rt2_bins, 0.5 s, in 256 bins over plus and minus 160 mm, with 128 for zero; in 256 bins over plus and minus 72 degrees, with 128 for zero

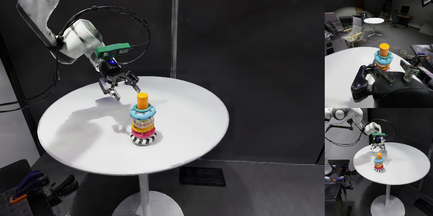R 553 72 172, 1 -86 -50, -100 -1 0, 84. Camera 184 -486 482, 61 63 -48, 72 -69 0

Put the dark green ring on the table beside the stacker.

0 128 128 128 128 128 128 0
